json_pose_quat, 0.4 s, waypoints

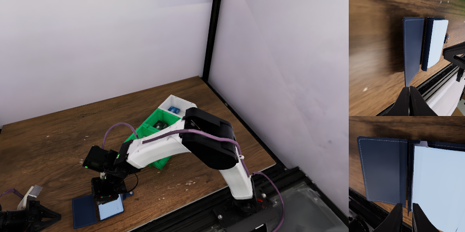R 195 133 55, -5 55 -83, 2 -83 -55, 9. L 187 261 75, 2 -71 -71, 5 -71 71, 0. Camera -117 0 707, 64 -27 -72, -39 -92 0
{"right": {"position": [0.195, 0.133, 0.055], "rotation": [0.288, -0.957, -0.017, 0.019], "gripper": 0.009}, "left": {"position": [0.187, 0.261, 0.075], "rotation": [0.382, 0.924, 0.028, 0.000], "gripper": 0.000}}

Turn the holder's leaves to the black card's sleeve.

{"right": {"position": [0.189, 0.072, 0.053], "rotation": [0.128, -0.991, -0.025, 0.008], "gripper": 0.021}}
